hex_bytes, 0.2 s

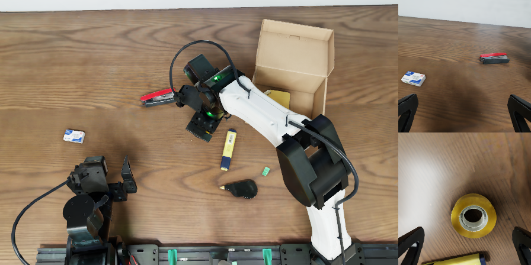R 6 845 324, -17 98 4, 48 4 87, 91. L -228 757 188, -5 36 93, 100 -6 7, 93. Camera 895, -1 95 33, 100 1 0

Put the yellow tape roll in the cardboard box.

8107FB8448026737F303A800800800800800800000
